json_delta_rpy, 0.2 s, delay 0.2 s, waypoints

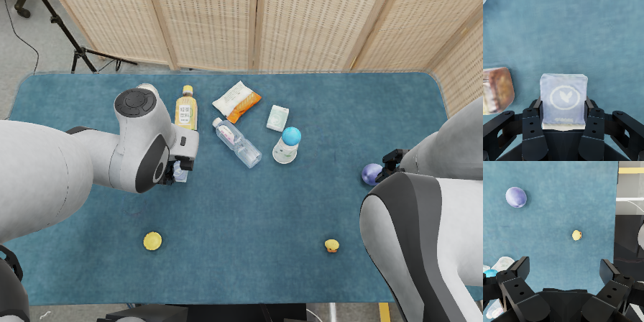R 332 -244 303, 1 -3 -100, -100 -3 -1, 85. L 436 209 70, -1 1 -100, -100 -1 1, 45. Camera 174 5 842, 37 3 -93, 10 -99 1

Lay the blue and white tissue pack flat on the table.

{"left": {"position": {"x": -20.6, "y": -56.0, "z": -2.9}, "rotation": {"roll": -0.2, "pitch": -0.1, "yaw": -10.0}, "grip": 0.05}}
